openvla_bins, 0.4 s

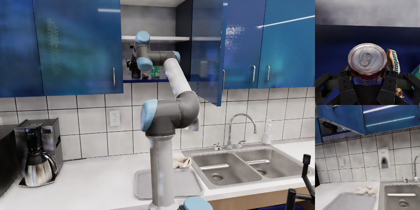R -135 -229 1347, -21 40 89, 96 -6 26, 54. Camera 784, 0 -98 -22

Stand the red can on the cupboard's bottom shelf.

128 129 128 129 128 128 237
